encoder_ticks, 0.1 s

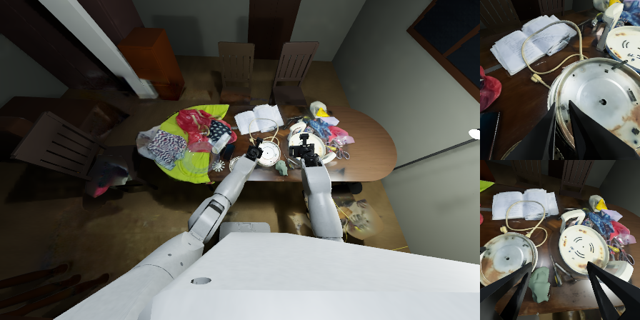R joints 5 -9 -1 97 1 -41 0, 602 -306 258, 78 -11 -62, 0 -98 17, 89. L joints 17 0 -33 -54 10 17 -4, 667 -70 123, 72 -32 -61, -43 -90 -2, 21. Torso joints -30. Camera 158 60 971, 44 0 -90, 1 -100 1
2103,1941,2041,3146,2057,1585,2048,89,2246,2043,1675,1431,2164,2244,2008,21,-30

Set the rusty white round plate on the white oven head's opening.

2105,1942,2042,3145,2058,1587,2046,89,2215,2063,1677,1340,2165,2295,1999,54,-30
